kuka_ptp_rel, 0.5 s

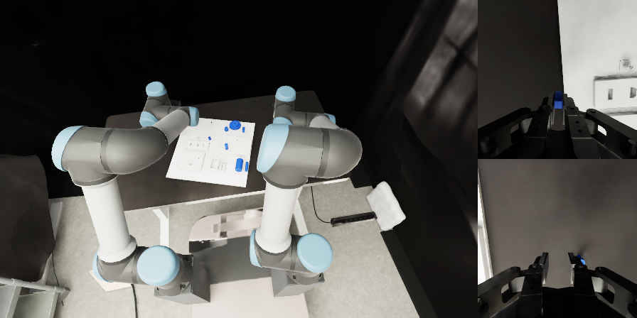R joints -192 -71 110 -129 -90 0, 557 -232 83, 0 0 -100, -21 -98 0, 25. L joints -189 -60 95 -125 -90 9, 645 281 73, 0 0 -100, -31 -95 0, 9. Camera -170 -14 1076, 53 -2 -85, -7 -100 -2

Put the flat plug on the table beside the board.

R: PTP_REL {A1 9.46, A2 10.88, A3 -18.29, A4 7.45, A5 -0.10, A6 9.41}
R: GRIP(40.6)
L: PTP_REL {A1 0.75, A2 2.09, A3 3.00, A4 -5.03, A5 0.00, A6 -0.42}
L: GRIP(0.0)
